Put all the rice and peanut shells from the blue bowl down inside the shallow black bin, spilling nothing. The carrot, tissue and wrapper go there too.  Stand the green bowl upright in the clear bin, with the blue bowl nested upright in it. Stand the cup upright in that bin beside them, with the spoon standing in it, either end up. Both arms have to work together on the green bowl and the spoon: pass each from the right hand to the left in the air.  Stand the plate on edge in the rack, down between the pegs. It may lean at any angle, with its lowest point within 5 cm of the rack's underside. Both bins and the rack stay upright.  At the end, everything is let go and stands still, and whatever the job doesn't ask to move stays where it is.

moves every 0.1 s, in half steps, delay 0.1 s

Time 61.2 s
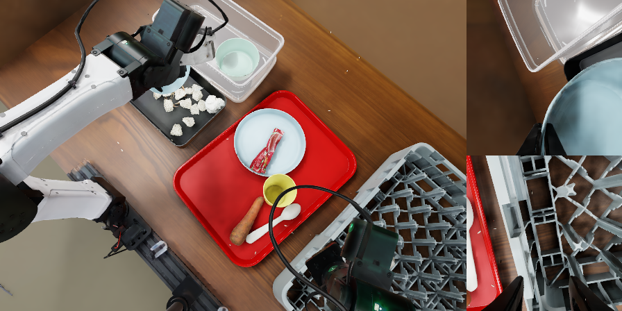C574 R549657241513599509553501415033 L467640357486569571515573433005

L546482536474484444496
L550486538473484445496
L556492543471486444496
L560494545471486444496
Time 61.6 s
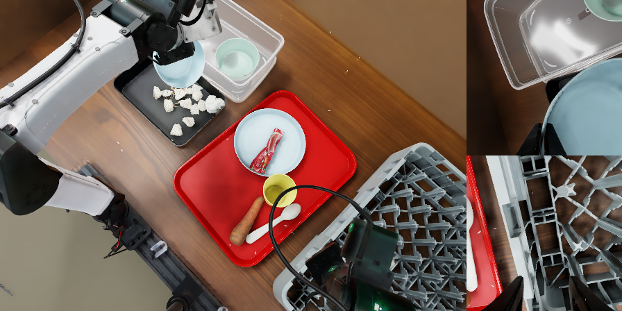C574 R549657241513599509553501415033 L473639362497581559534556425005

L561496546470484445496
L564496546470484445496
L566496547470484445496
L564494546470484445496
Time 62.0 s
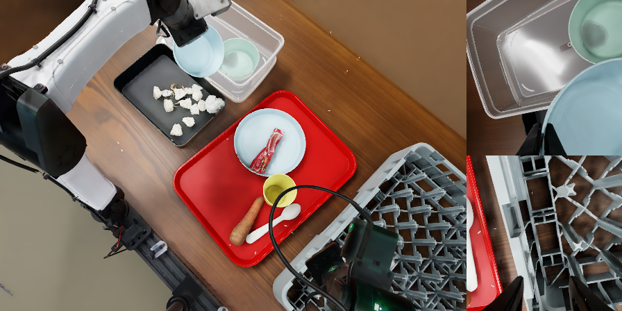C574 R549657241513599509553501415033 L481641369511589545549535420005

L563496545470486445496
L563498545468486447496
L560508545467486448496
L561518546467486448496
